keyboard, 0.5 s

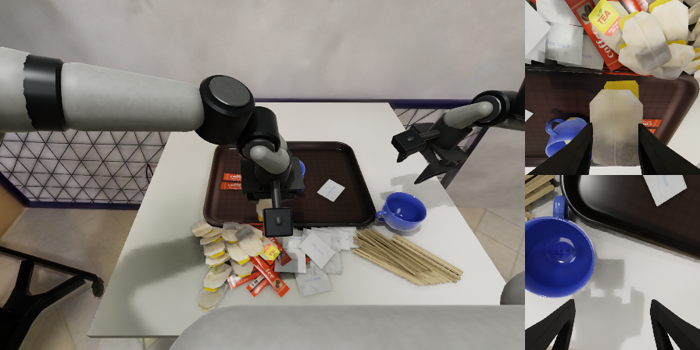R 332 404 414, -21 97 7, -31 -14 94, 61. L 10 395 322, -7 98 20, -99 -5 -10, 36. Base. Camera 526, 0 72 70, 100 0 0

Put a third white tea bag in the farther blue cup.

R> a4 f2 s11 q1 l1 L> d24 r3 w66 i6 q7 l3 x15
